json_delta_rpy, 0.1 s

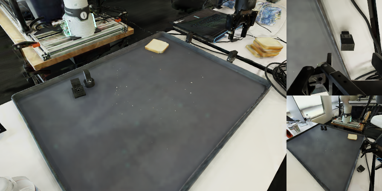R 654 405 116, 19 -8 -98, 33 94 -1, 70. Camera 893 -380 466, -50 48 -72, 67 74 3

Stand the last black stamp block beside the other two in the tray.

{"arm": {"position": {"x": 2.7, "y": -0.2, "z": -9.7}, "grip": 0.78}}
